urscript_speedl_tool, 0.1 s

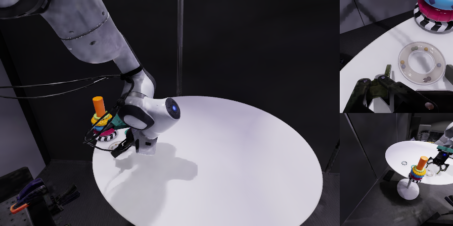R -208 518 635, -63 70 34, 48 1 88, 87. Camera 539, -1 49 87, 100 2 0

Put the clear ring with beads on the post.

speedl(in_tool([0.026, -0.006, 0.032, 0.00, 0.00, 0.00]), a=5)
rq_move(1)
